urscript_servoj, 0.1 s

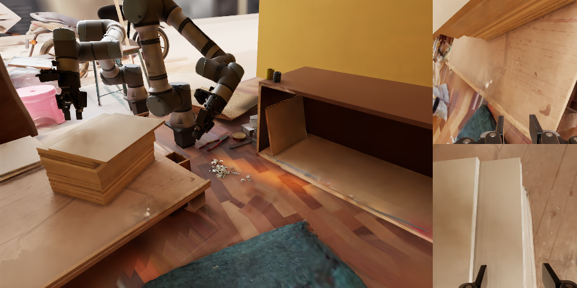R joints -28 -134 -52 -61 87 33, 536 408 238, 23 32 -92, 50 -85 -17, 61. L joints 22 -85 -133 -69 42 183, 188 726 163, 75 11 -65, -57 -38 -73, 31. Camera 666 1462 614, -53 -69 -49, -78 63 -3
servoj([-0.4822, -2.3305, -0.9127, -1.0698, 1.5129, 0.5798]) # right
rq_move(79) # right
servoj([0.3824, -1.4757, -2.3126, -1.1959, 0.7345, 3.1958]) # left
rq_move(166) # left

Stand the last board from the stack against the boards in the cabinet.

rq_move(80) # right
servoj([0.3110, -1.6162, -2.1872, -1.6697, 0.5722, 3.7559]) # left
rq_move(165) # left
